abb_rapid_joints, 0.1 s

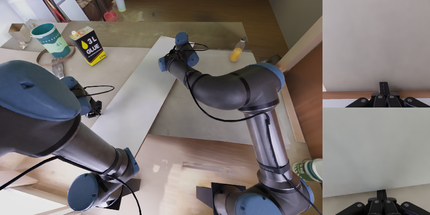R joints -62 -145 -57 -60 79 -43, 833 -58 23, 22 -8 -97, 92 -32 24, 1. L joints -48 -100 -130 -42 90 -29, 399 480 22, -1 0 -100, 94 -33 -1, 1. Camera 72 -6 758, 49 9 -87, 10 -99 -5
T_ROB_R: MoveAbsJ [-61.8,-145.1,-56.9,-60.4,79.5,-43.1], vmax, fine, tool0;
T_ROB_R: g_MoveTo 0.5;
T_ROB_L: MoveAbsJ [-47.9,-99.9,-130.2,-41.8,90.4,-28.8], vmax, fine, tool0;
T_ROB_L: g_MoveTo 0.7;

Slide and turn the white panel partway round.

T_ROB_R: MoveAbsJ [-61.8,-145.5,-56.2,-60.7,79.4,-43.1], vmax, fine, tool0;
T_ROB_R: g_MoveTo 0.1;
T_ROB_L: MoveAbsJ [-48.1,-99.5,-130.7,-41.7,90.3,-29.0], vmax, fine, tool0;
T_ROB_L: g_MoveTo 0.1;
